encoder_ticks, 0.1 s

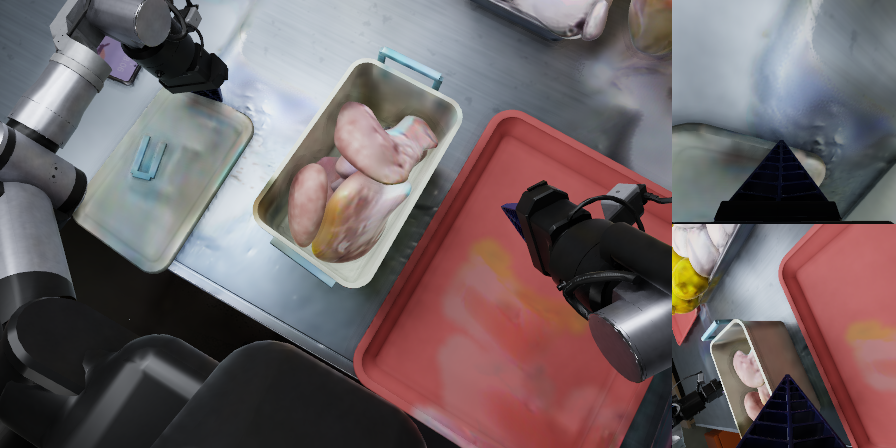R joints -63 -76 35 -117 -89 67 -1, 429 -134 236, 43 41 -81, -41 -71 -57, 0. L joints -40 60 -19 -61 77 81 65, 440 398 16, 17 -22 -96, 46 -85 28, 0. Camera 176 -3 914, 17 10 -98, 49 -87 0
1326,1184,2451,717,1036,2810,2038,0,1587,2729,1832,1353,2922,2970,2787,0

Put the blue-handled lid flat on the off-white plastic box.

1326,1184,2451,717,1036,2810,2038,0,1660,2760,1854,1255,2937,2960,2750,0
